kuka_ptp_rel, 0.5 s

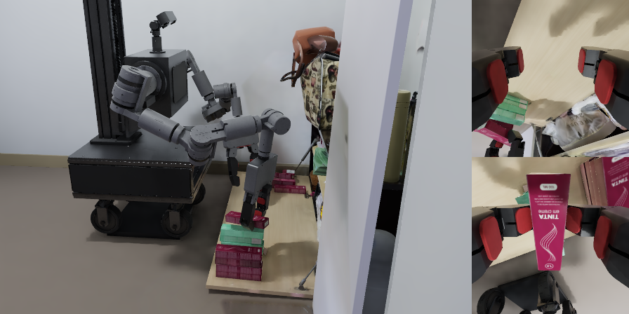R joints 158 -80 35 47 -122 100 52, 436 -316 156, -12 3 -99, -40 -91 2, 27. L joints -116 -91 160 -111 -20 104 156, 379 85 169, 17 -22 -96, 85 53 2, 106. Camera 516 -1777 973, -10 93 -34, 99 10 0

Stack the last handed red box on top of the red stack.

R: PTP_REL {A1 -1.25, A2 14.68, A3 1.14, A4 6.04, A5 2.14, A6 1.75, A7 -29.11}
R: GRIP(17.1)
L: GRIP(105.3)
